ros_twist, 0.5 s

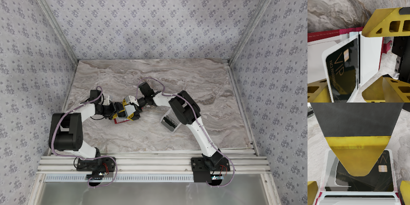R 304 166 33, -35 87 -34, 93 37 0, 92. L 292 197 46, 27 -64 -72, 26 -67 69, 50. Camera -167 -1 955, 50 0 -87, 0 -100 0

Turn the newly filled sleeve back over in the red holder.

right_twist: {linear: {x: 0.040, y: -0.095, z: 0.076}, angular: {x: 0.00, y: -0.02, z: 0.01}}
right_gripper: {position: 0.093}
left_twist: {linear: {x: 0.000, y: 0.001, z: 0.000}, angular: {x: 0.00, y: 0.00, z: 0.00}}
left_gripper: {position: 0.050}
